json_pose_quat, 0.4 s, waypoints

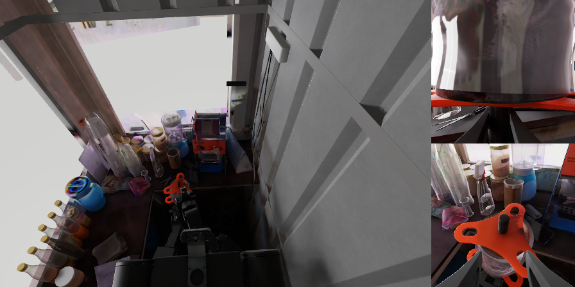R 403 102 253, 88 35 -34, 35 -93 -5, 45. L 489 160 41, 88 -9 48, -2 -99 -14, 18. Camera -100 -62 1188, 67 -2 -75, -7 -100 -3
{"right": {"position": [0.403, 0.102, 0.253], "rotation": [0.123, -0.807, -0.132, -0.563], "gripper": 0.045}, "left": {"position": [0.489, 0.160, 0.041], "rotation": [0.028, -0.507, 0.067, -0.859], "gripper": 0.018}}

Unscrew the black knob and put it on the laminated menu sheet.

{"right": {"position": [0.404, 0.117, 0.257], "rotation": [0.131, -0.804, -0.138, -0.564], "gripper": 0.044}, "left": {"position": [0.494, 0.166, 0.050], "rotation": [0.020, -0.497, 0.039, -0.867], "gripper": 0.000}}
